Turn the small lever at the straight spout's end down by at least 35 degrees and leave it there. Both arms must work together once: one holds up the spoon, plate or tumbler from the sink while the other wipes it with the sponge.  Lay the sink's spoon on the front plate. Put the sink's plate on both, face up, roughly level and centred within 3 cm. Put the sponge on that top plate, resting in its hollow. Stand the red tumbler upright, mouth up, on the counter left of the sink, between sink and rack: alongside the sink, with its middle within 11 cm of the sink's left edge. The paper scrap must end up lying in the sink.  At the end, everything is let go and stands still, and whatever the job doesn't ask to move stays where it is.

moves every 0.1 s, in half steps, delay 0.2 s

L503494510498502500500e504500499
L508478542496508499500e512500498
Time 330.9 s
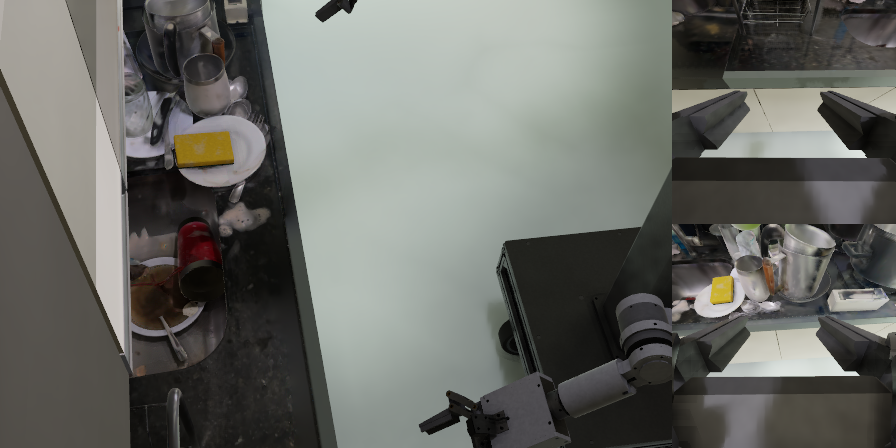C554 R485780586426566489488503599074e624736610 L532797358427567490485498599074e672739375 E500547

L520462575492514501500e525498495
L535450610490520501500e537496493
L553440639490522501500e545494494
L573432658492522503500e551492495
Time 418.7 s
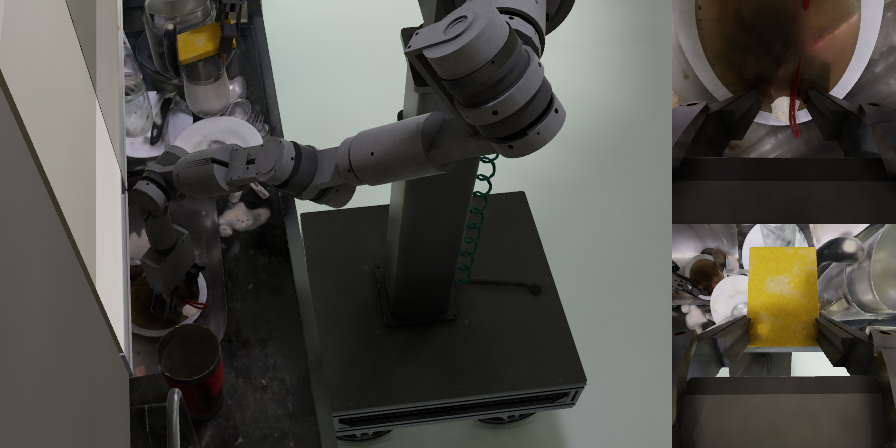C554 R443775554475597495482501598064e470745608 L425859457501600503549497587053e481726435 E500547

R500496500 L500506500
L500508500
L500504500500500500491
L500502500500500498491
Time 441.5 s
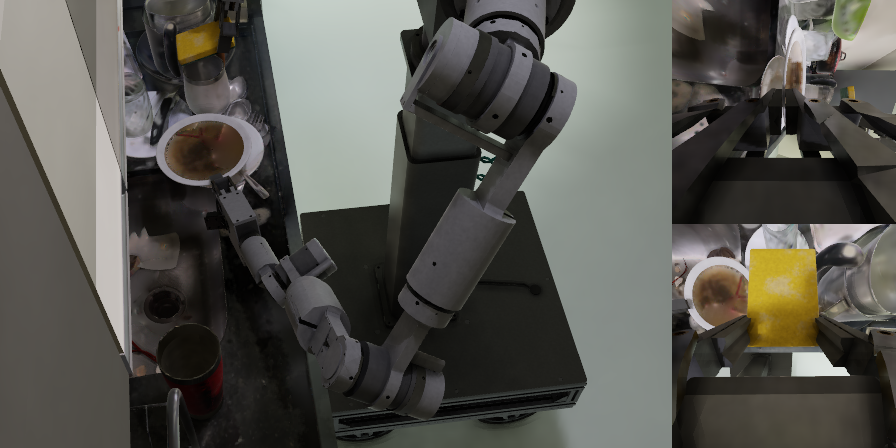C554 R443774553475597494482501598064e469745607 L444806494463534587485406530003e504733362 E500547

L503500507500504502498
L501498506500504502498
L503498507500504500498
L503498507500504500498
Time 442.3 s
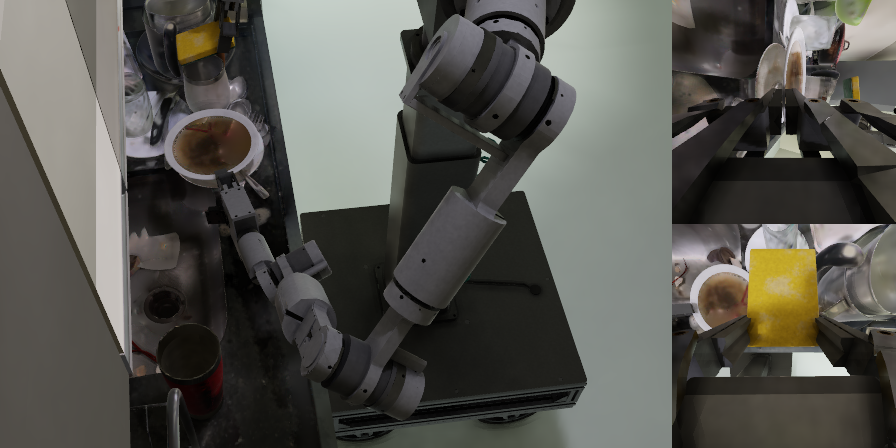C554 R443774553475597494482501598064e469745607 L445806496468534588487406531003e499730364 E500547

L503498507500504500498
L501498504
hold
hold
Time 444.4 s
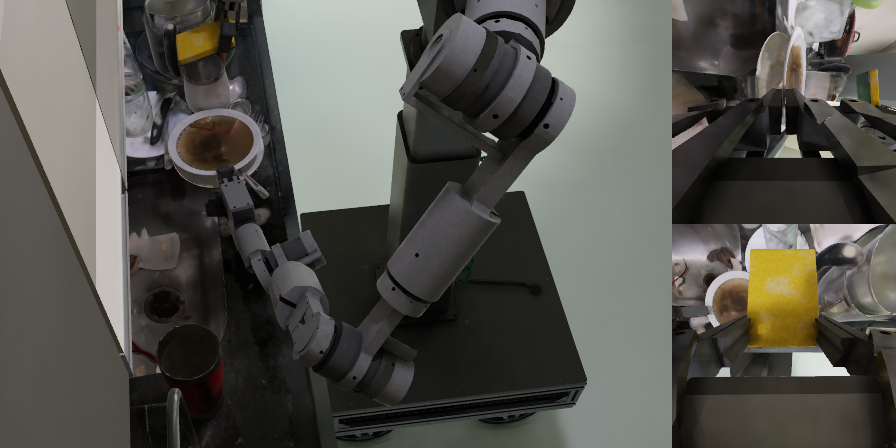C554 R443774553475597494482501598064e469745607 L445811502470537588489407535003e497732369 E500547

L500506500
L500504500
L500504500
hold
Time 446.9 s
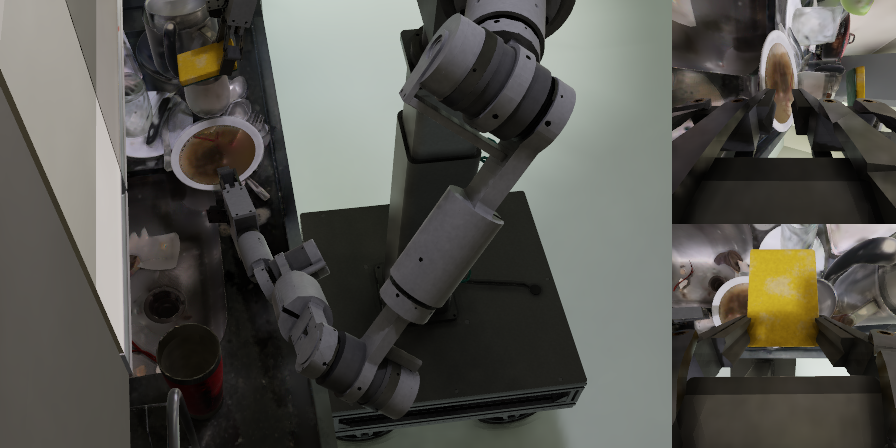C554 R444779543469595494481500598064e472746603 L447807496470536588490407534018e498729363 E500547

R503512476497502504500 L507486477
R504512474499500504500e495496493 L507486477
R504512474499500504500e493496493 L507484477
R504510484 L506490485
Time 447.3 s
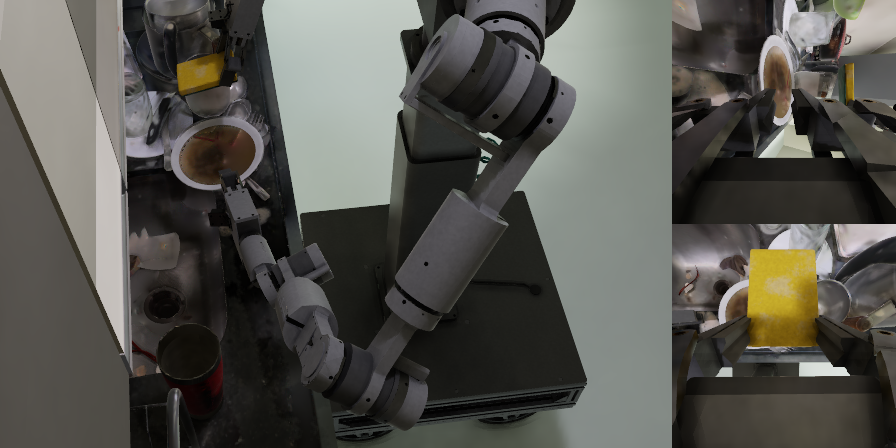C554 R444782538467594494482500598064e474746601 L448804492470536588490407534018e500727359 E500547

R504512486500500502500 L506492487498498500506
R503518482499500504500 L508490483498494500506
R503522480 L511490481500492500505
R505522478499500504500 L515494482500494498500
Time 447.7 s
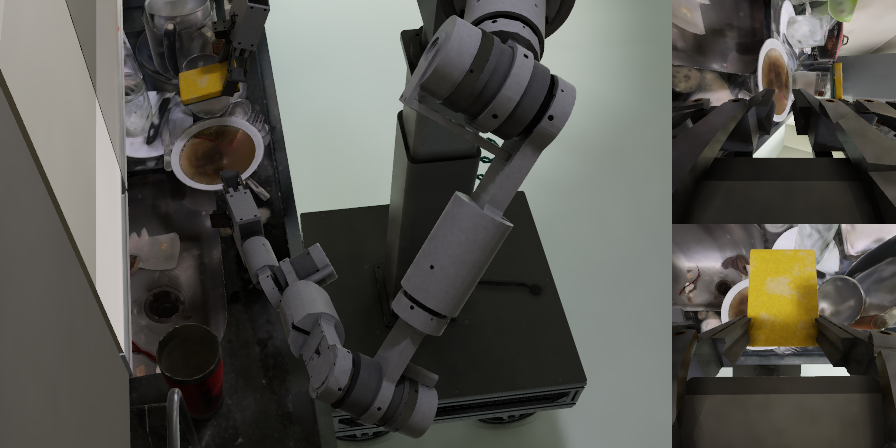C554 R445784534464593493482500598064e475746600 L449800488468536587490407535022e505727354 E500547

R505522478 L513492482500494498500
R505520480499500504500 L510490483498494498500
R502512488 L510496489
R503518492e491498507 L511500491500494498510
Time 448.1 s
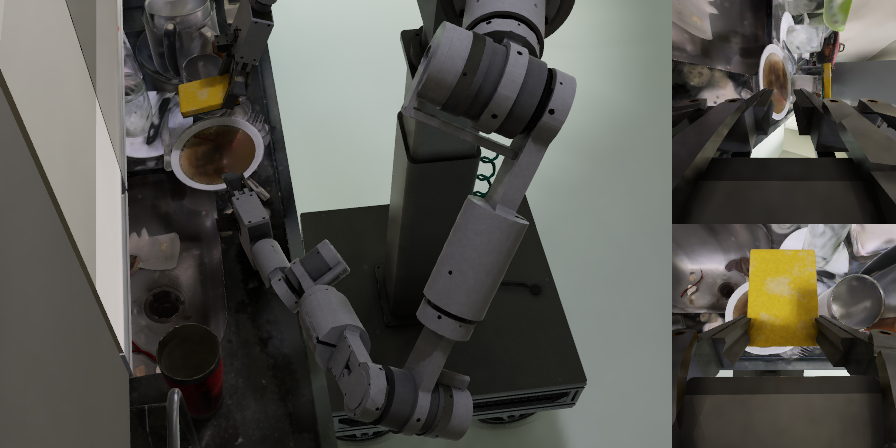C554 R445788529461592493482500598064e476747599 L451798484464537586488407535022e515729351 E500547

R501526492498500502500e490500511 L509498491500490500510
R503528490499500504500 L515500492500488498508e606542523
R501528492 L517500492498488498500
R503528490500500502500 L517500492499488496500
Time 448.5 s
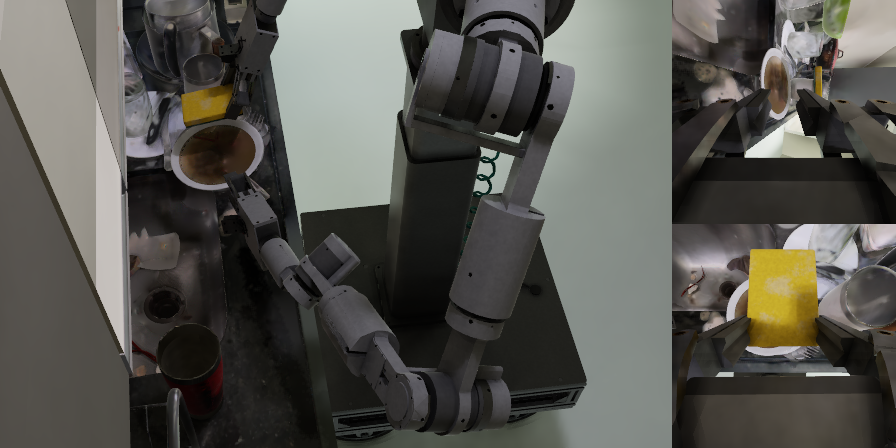C554 R446792528460591492482500598064e477747600 L453798483460537584486407534030e527734352 E500547

R503528490 L517500492501488496500e581522529
R503522494498500502500 L511500493500492498500e550512519
R503522496 L511500495498494500510
R503528496500502502500 L509498495500490500510
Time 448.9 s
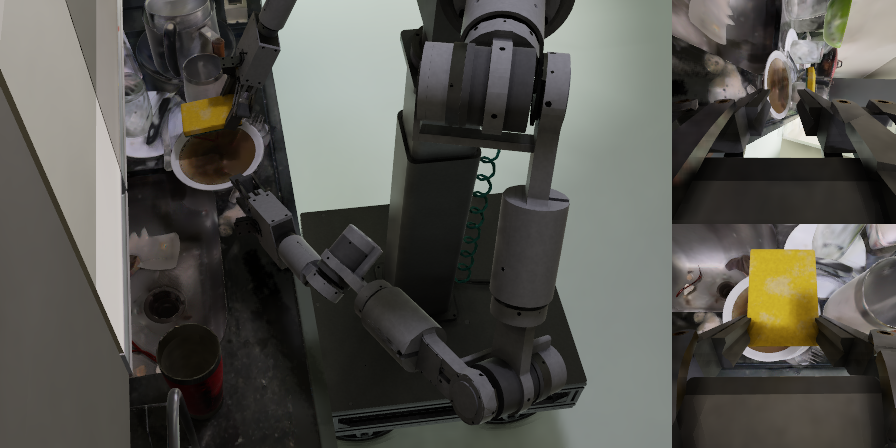C554 R446797526458590492482500598064e479748601 L456797482454538580482408533030e546740359 E500547

R503528496 L513500496500490500508
R500524498e491498509 L511500493498492498500
R502522498500500502500e489498509 L509500493498492498500
R502520498 L509500495500494500500
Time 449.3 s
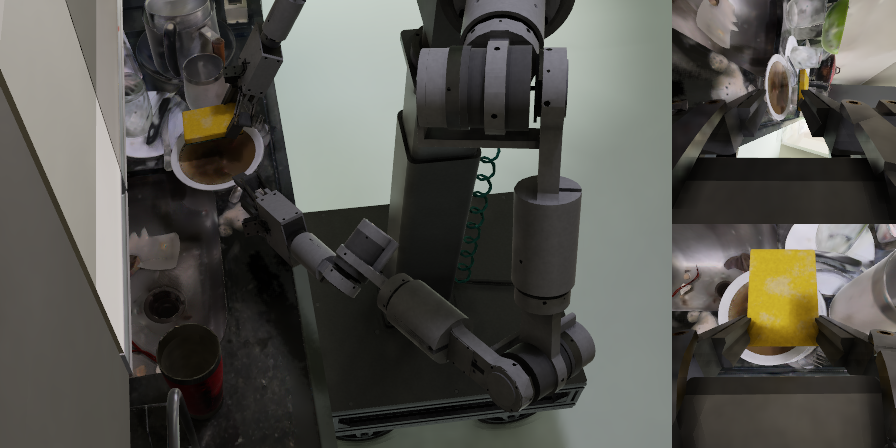C554 R446803525457590492482500598064e480749602 L457796480449539577480408533039e558743365 E500547

R500518498 L508500497500494500500e528500514
R500516498 L506500497
R502516500 L506500497500496500500
R502516500498500502500 L505500497500494498500e529502522
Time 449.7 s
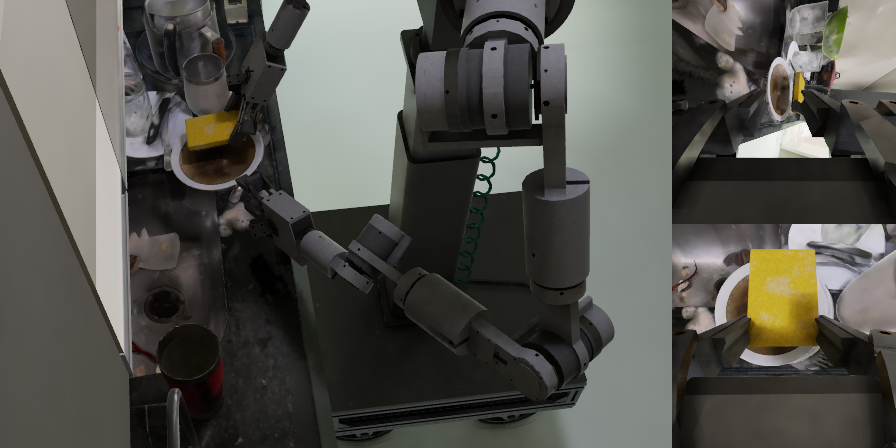C554 R447805524456589492481500598064e480749602 L459796480446539575478408532039e564743369 E500547

R502514500 L506500499
R502508500 L504500499
Re486494498 L505500497498496500510
Re484494500 L505498495498494500510
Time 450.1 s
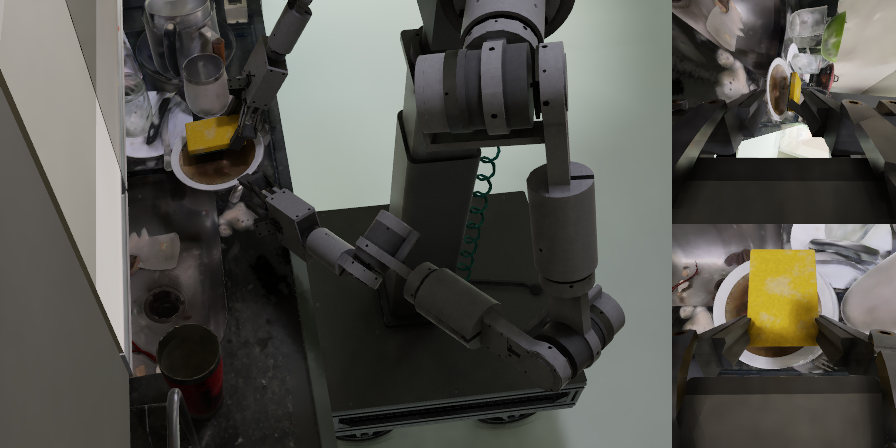C554 R447807523455589491481500598064e481750603 L460796479444539573476408531039e570744372 E500547

R499504504 L508498497500494500507
L509500495500494500500
L509500495498494498500
L506500497498494498500
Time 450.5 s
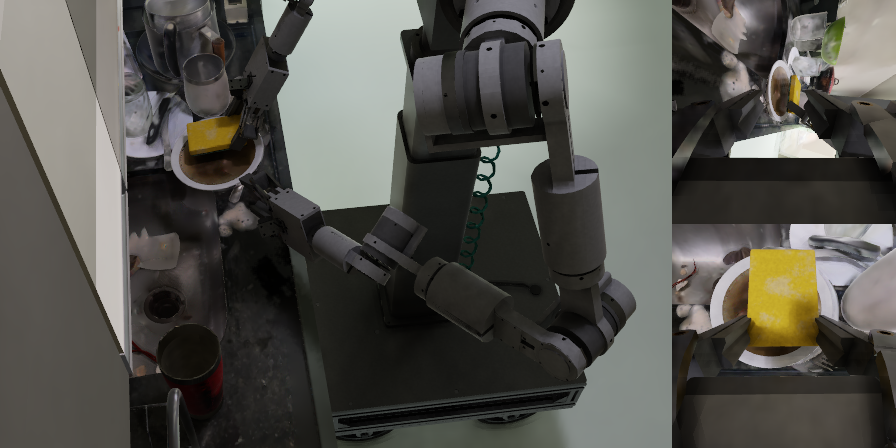C554 R447808524455589491481500598064e480750604 L461796478442539571475408531047e574743376 E500547

L506500497500494500500
L509500495500494500500
L509498495500494500500
L507498495500492498500
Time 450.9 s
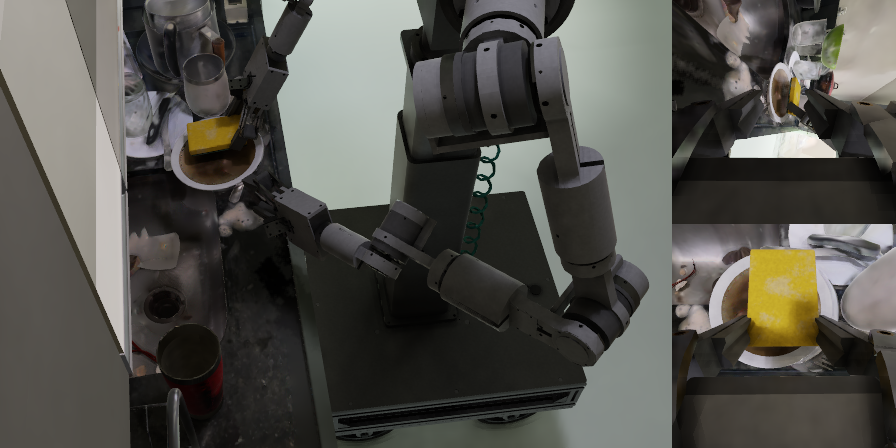C554 R447808524455589491482500598064e479750604 L462795478439540568474408530047e580743381 E500547

Re488494496 L507500495498492498500
Re488494496 L506500499
hold
hold
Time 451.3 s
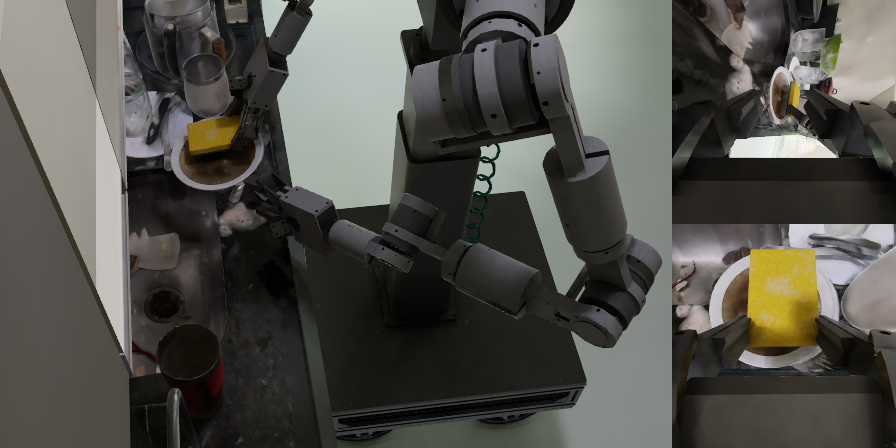C554 R447808524455589491482501598064e479749604 L463794477435540565472409529047e586742386 E500547

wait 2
R501504494
R500510488502500502500
R498510488
R500508488
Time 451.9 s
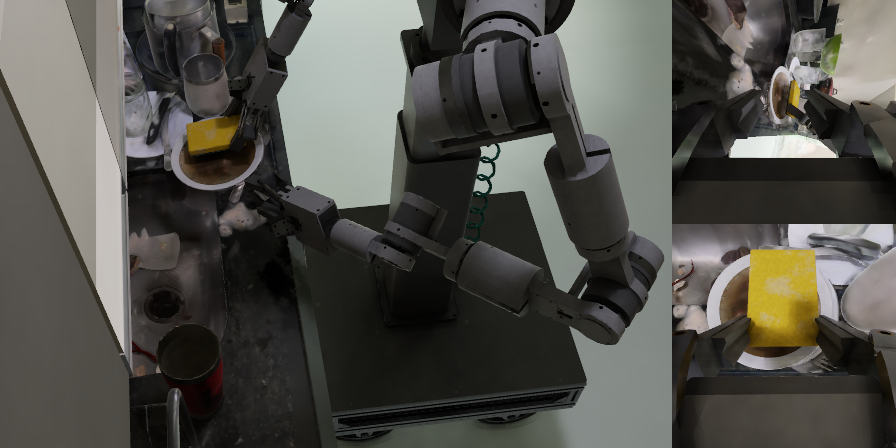C554 R447810524455589492482499598064e478749603 L463794477435541564471409529047e587741387 E500547

R499508490
R499508492502500502500
R499506492
R499504492
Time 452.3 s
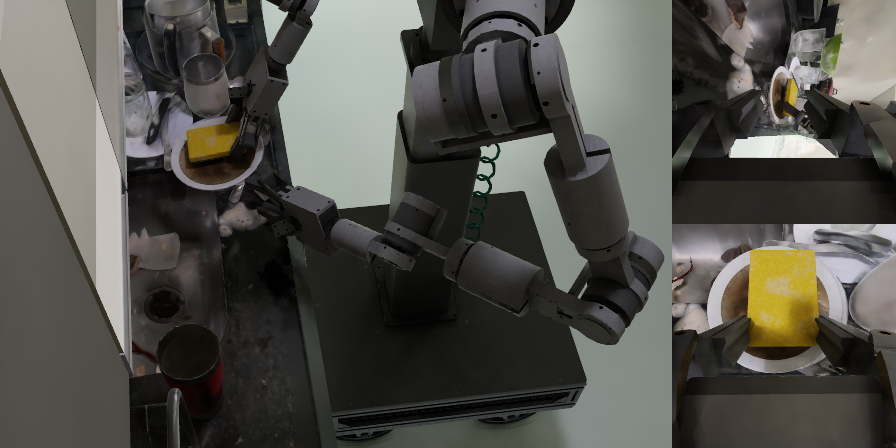C554 R447811522454589493482499598064e479749601 L463794477435541564471409529047e587741387 E500547

R499504492
R499504494
R498506498
R500508500
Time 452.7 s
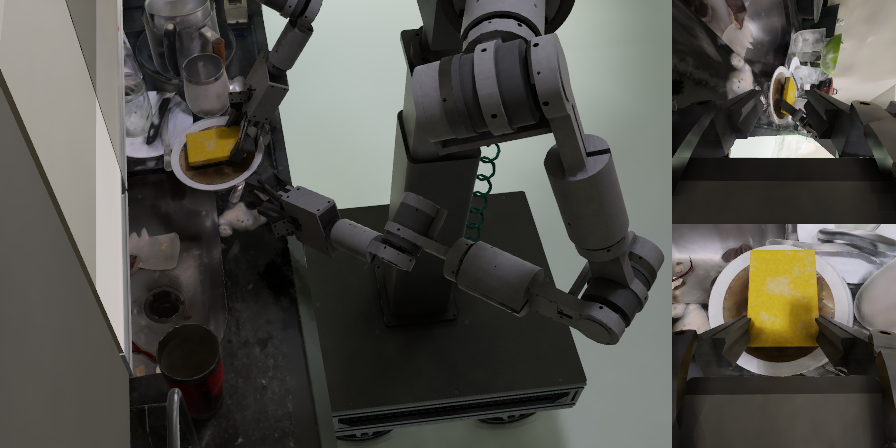C554 R446812520454588493482498598064e479748600 L463794477435541564471409529047e587741387 E500547

R500508500e492496499
R500508498e492496499
R498508498
R500506500
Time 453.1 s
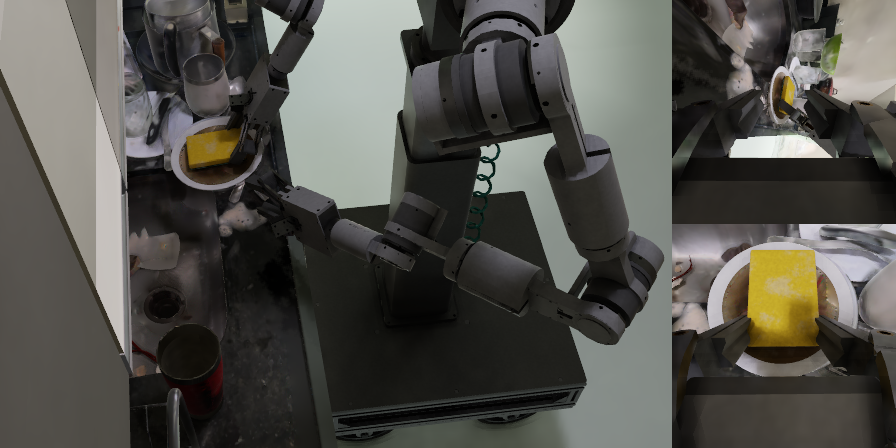C554 R447814520454588493482498598064e479748600 L463794477435541564471409529047e587741387 E500547

R500506500
R500506500
R500506500
hold
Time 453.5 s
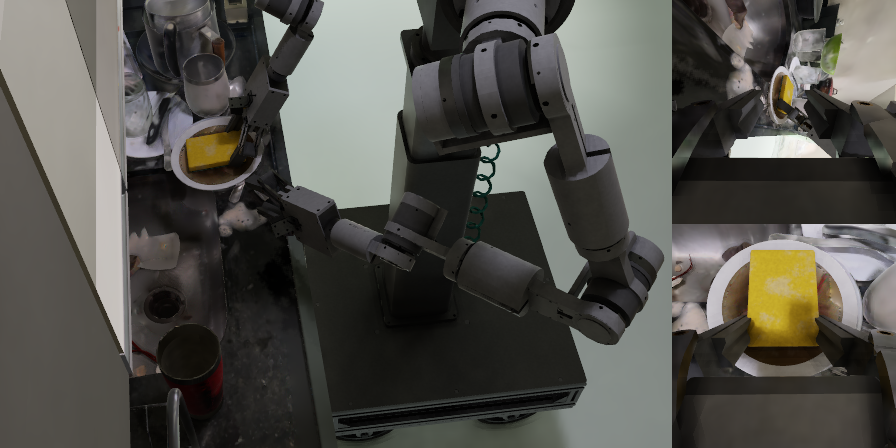C554 R446815519453588493481499598064e479748600 L463795477435541564471409529047e587741387 E500547

hold
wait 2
R500500500500500502514
R500500500500500502511
R502488500500500502509
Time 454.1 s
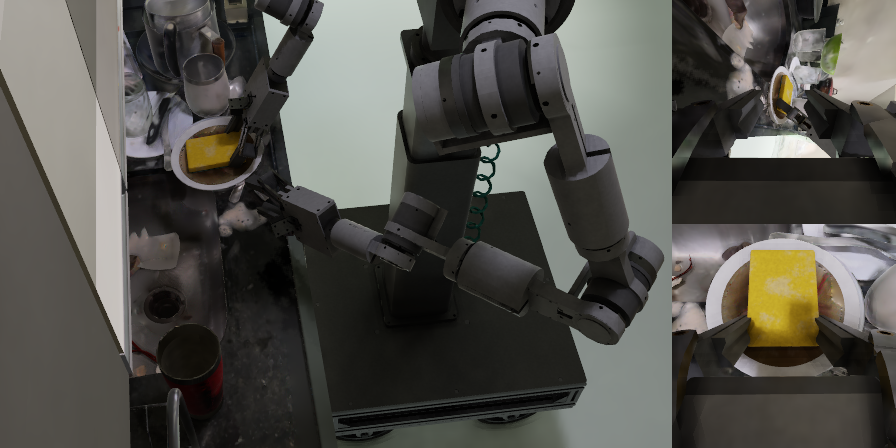C554 R446815519453588492481499598065e479748600 L463795477435541564471409529047e587741387 E500547

R502476500
R502472500
R504472501
R502474500
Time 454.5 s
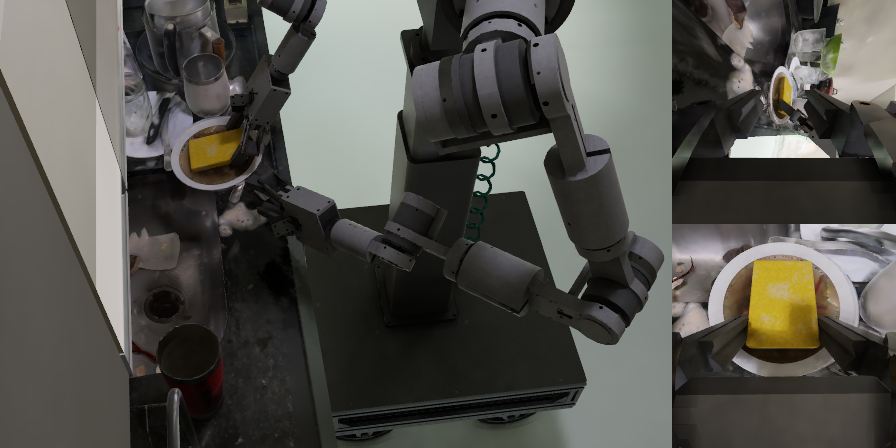C554 R447813520453588493482498598073e478748600 L463795477435541564471409529047e587741387 E500547

R502476502
R504474501
R504472501
R504470501
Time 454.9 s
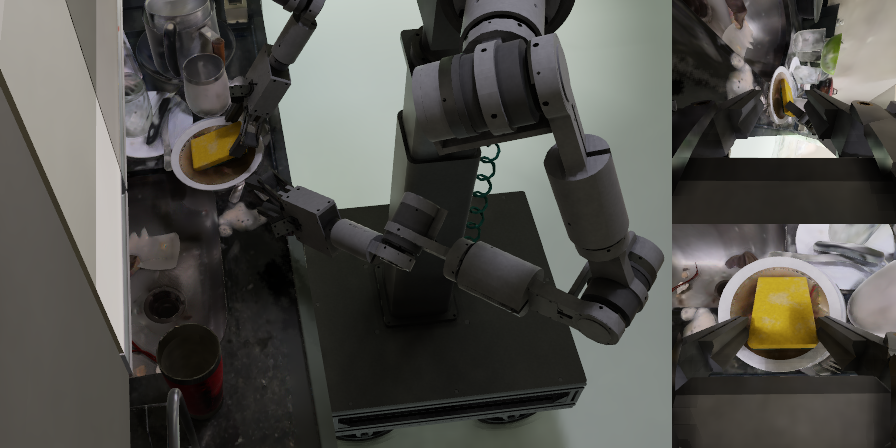C554 R447807520452588493482498598073e477747598 L463795477435541564471409529047e587741387 E500547

R504472501
R504472501
R502484500
R502484500e485490492
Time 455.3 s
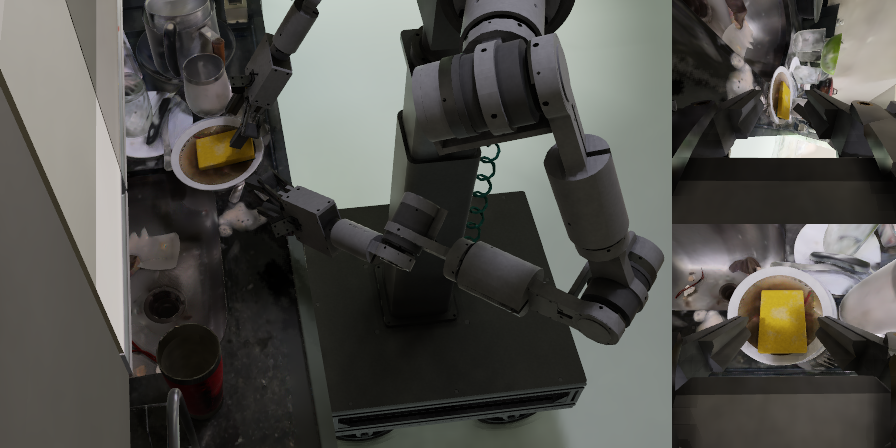C554 R448802520452588493482498598073e476746597 L463795477435541564471409529047e587741387 E500547

R504476501e481488489
R502470500
R504472501
R504472501
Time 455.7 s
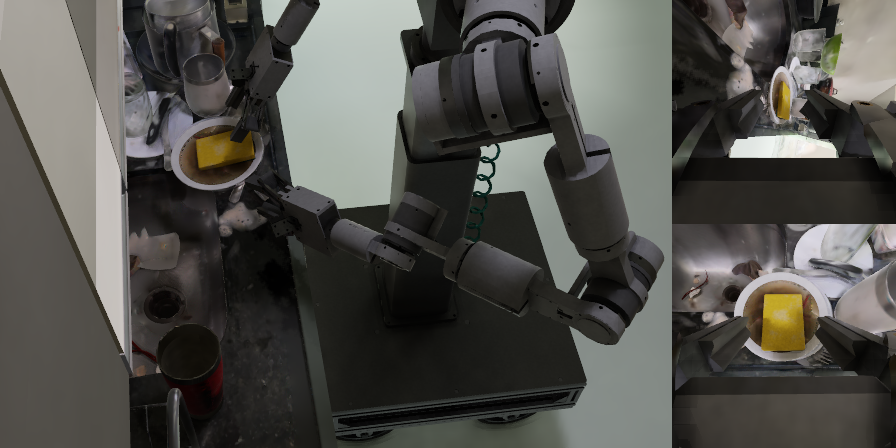C554 R448797520452588493482498598073e474745595 L463795477435541564471409529047e586741387 E500547

R504472501
R504472501
R504474501
R502484500
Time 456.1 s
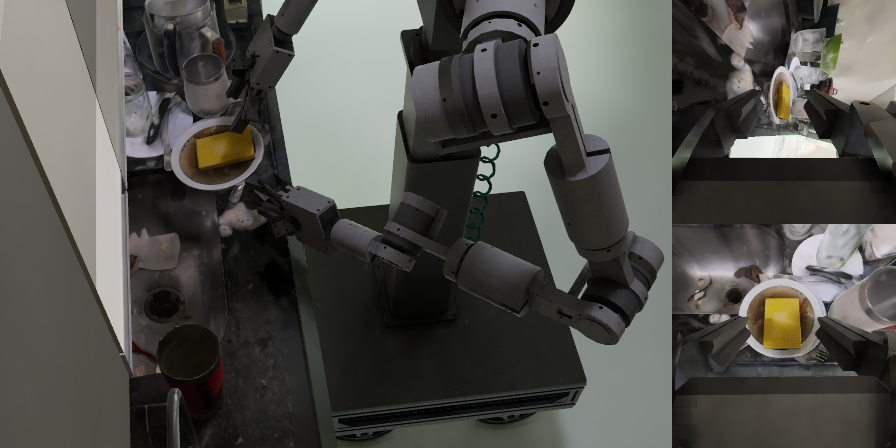C554 R449791521452588493482498598073e473743593 L463795477435541564471409529047e586741387 E500547

R502496500
hold
Re492496499
Re492496499
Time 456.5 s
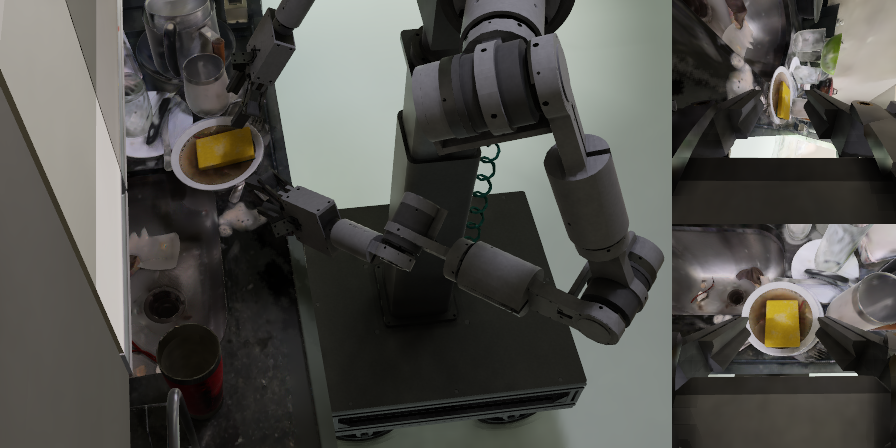C554 R449789521452588493482498598073e472743592 L463795477435541564471409529047e586741387 E500547

hold
hold
hold
hold
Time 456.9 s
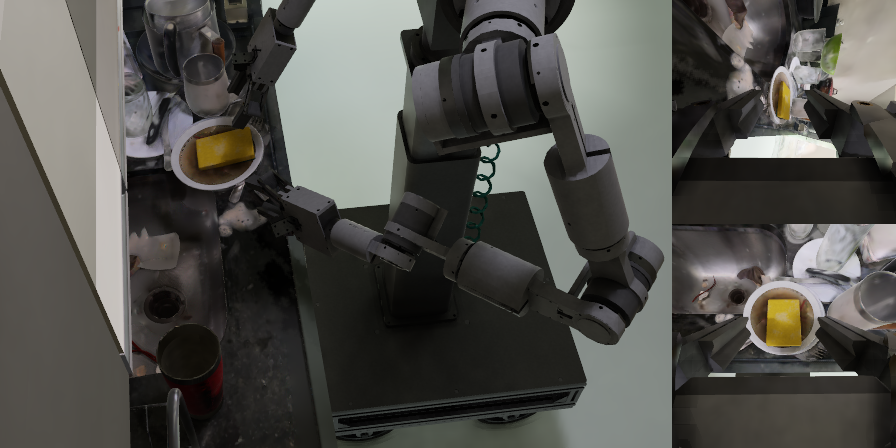C554 R450788520453588492482499598073e471742592 L463795477435541564471409529047e586741387 E500547

hold
hold
hold
hold
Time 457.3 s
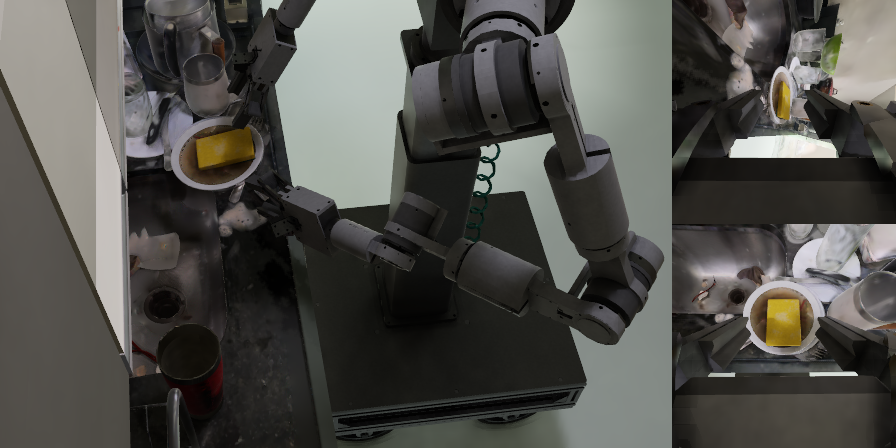C554 R450789520452588492482499598073e471742592 L463795477435541564471409529047e586741387 E500547

hold
hold
hold
hold
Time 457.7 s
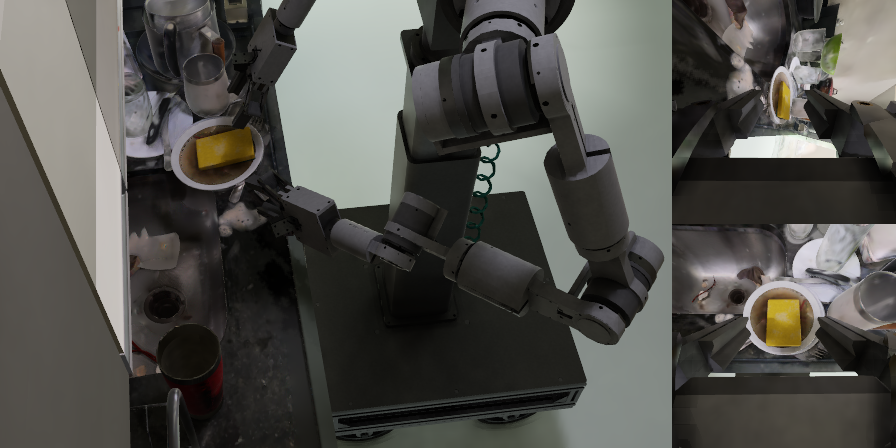C554 R450788520452588492482499598073e471742592 L463795477435541564471409529047e586741387 E500547

done
